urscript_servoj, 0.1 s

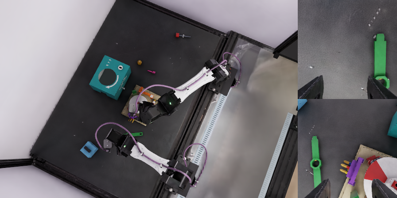R joints 60 120 110 -44 23 31, 323 127 178, 60 27 -75, 39 -92 -2, 38. L joints -4 93 64 -47 -8 -32, 334 298 82, 24 11 -96, 47 -88 2, 42. Camera 192 275 1369, 9 -20 -98, -90 -43 0
servoj([1.0542, 2.0895, 1.9113, -0.7743, 0.3936, 0.5330]) # right
rq_move(142) # right
servoj([-0.0765, 1.6233, 1.1101, -0.8194, -0.1356, -0.5536]) # left
rq_move(132) # left

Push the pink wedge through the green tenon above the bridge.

servoj([0.9993, 2.0276, 1.8327, -0.8362, 0.3144, 0.5409]) # right
rq_move(141) # right
servoj([-0.1794, 1.6193, 1.0798, -0.8298, -0.1747, -0.6960]) # left
rq_move(131) # left
